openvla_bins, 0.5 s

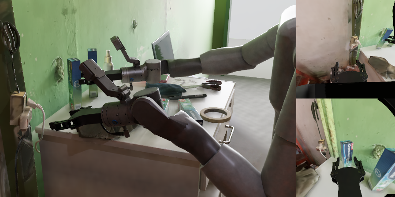R -231 -71 1383, -98 11 -18, -21 -38 90, 60. L -211 52 998, -85 11 52, 46 -34 82, 72. Camera 572, 0 -93 -38

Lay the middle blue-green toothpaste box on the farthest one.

148 118 126 140 122 111 212 128 128 128 128 128 128 255
